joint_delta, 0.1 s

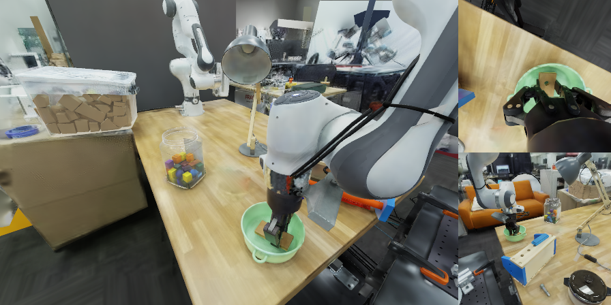R joints 25 30 12 -133 -15 160 33, 385 316 26, -4 -2 -100, -27 96 -1, 43. Camera 226 590 437, 69 -53 -49, -61 -79 -2

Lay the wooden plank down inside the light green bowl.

R518509480501487532523460
